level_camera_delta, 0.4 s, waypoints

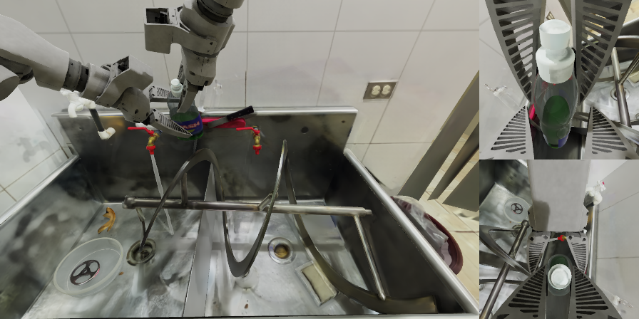R -153 166 494, -46 76 46, -20 -59 78, 43. L -161 228 531, 60 57 56, 21 56 -80, 110. Base. Camera 838, 0 58 81, 100 1 0

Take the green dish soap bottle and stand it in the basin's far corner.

R500500500500500500457 L509499507502501499501 B500500500
